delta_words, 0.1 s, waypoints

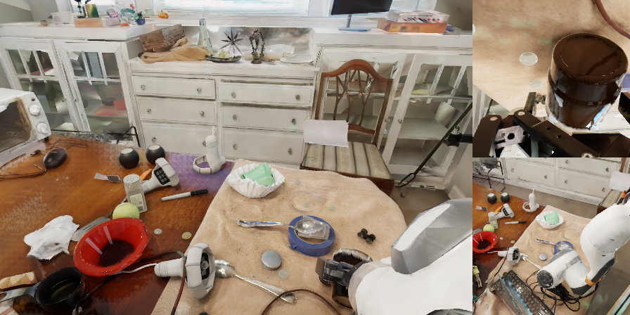R 223 454 330, 20 68 70, -94 -6 32, 84. Camera 511, 0 52 86, 100 0 0

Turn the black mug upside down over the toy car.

R left 1 down 13 away 12 tipaway 1 ccw 1
